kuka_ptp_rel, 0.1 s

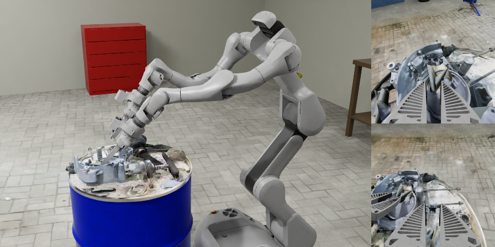R joints -13 -1 -5 -84 56 -79 -55, 720 -152 145, 60 0 -80, -5 -100 -4, 33. L joints -14 3 64 -36 -56 43 6, 788 -7 74, 61 -23 -76, -42 -90 -7, 33. Camera 1021 1686 865, -32 -88 -34, -94 34 0

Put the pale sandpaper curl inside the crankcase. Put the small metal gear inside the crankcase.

R: GRIP(31.9)
L: PTP_REL {A1 0.59, A2 2.44, A3 -1.40, A4 -5.42, A5 -1.49, A6 2.74, A7 2.63}
L: GRIP(34.3)
